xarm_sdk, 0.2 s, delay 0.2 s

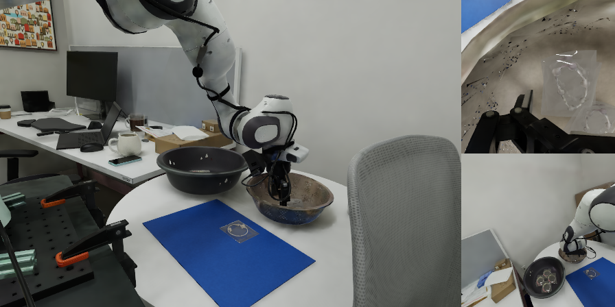R 730 -27 36, 15 -1 -99, 52 85 7, 88. Camera 82 -538 447, 62 73 -30, 77 -63 5
arm.set_servo_cartesian([729.7, -26.7, 36.2, 175.7, 7.8, 148.3])
arm.set_gripper_position(846)

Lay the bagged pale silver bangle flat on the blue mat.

arm.set_servo_cartesian([720.0, -26.6, 104.4, 175.6, 6.3, 140.6])
arm.set_gripper_position(850)
